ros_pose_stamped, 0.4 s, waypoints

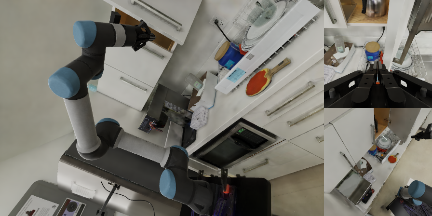R 479 -305 609, 77 25 -59, 30 -95 -1, 1. Camera -83 -782 539, 49 86 -15, 31 -33 -89
pose: {position: {x: 0.4795, y: -0.3051, z: 0.6087}, orientation: {x: -0.881, y: -0.136, z: -0.447, w: 0.073}}
gripper: {position: 0.0012}

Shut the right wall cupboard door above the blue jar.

pose: {position: {x: 0.5260, y: -0.3652, z: 0.5984}, orientation: {x: -0.869, y: -0.221, z: -0.429, w: 0.107}}
gripper: {position: 0.0000}
